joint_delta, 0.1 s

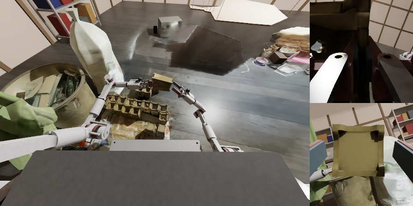R joints 119 -89 -86 -40 124 86 -98, 620 -121 527, 32 80 51, 94 -20 -29, 77. L joints -117 -96 98 -67 -95 85 69, 610 0 548, -9 -99 12, -95 12 28, 7. Torso joints 109. Base. Camera 117 0 1046, 56 1 -83, 1 -100 0

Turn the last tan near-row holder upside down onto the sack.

R505484495502494487493501 L500500500500500500500493 B500500500
